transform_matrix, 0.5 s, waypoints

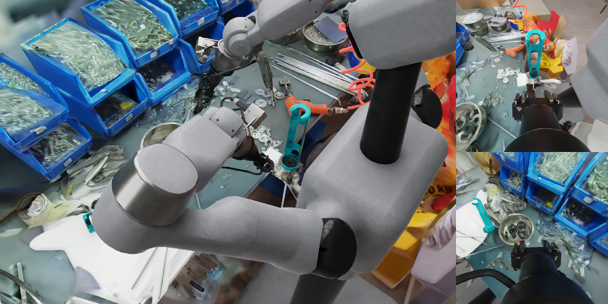R 561 -84 150, 36 28 -89, 62 -79 0, 56. L 258 -29 164, -8 -52 -85, -99 15 0, 54. Camera -71 542 1016, 39 -49 -78, -78 -62 0
right matrix: 0.696 0.618 0.365 0.561 0.550 -0.786 0.284 -0.084 0.462 0.003 -0.887 0.150; gripper: 0.056
left matrix: -0.132 -0.988 -0.081 0.258 -0.837 0.155 -0.525 -0.029 0.531 -0.001 -0.847 0.164; gripper: 0.054

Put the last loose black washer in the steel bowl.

done
